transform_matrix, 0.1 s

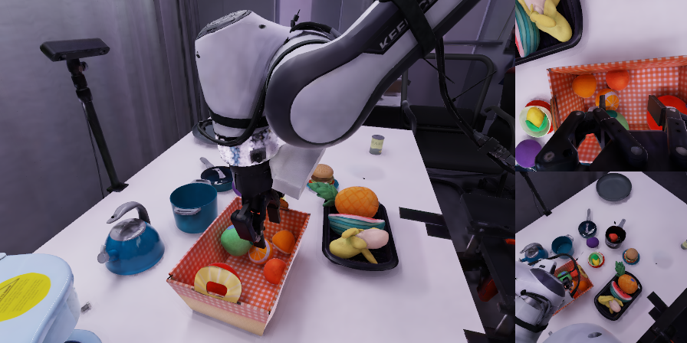R 615 108 134, -13 -14 -98, 17 97 -16, 59. Camera 505 507 494, 26 -83 -50, -95 -30 -1
matrix: -0.977 0.171 -0.128 0.615 0.188 0.973 -0.136 0.108 0.101 -0.157 -0.982 0.134; gripper: 0.059

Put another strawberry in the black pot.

matrix: -0.977 0.172 -0.123 0.612 0.188 0.973 -0.134 0.104 0.096 -0.154 -0.983 0.108
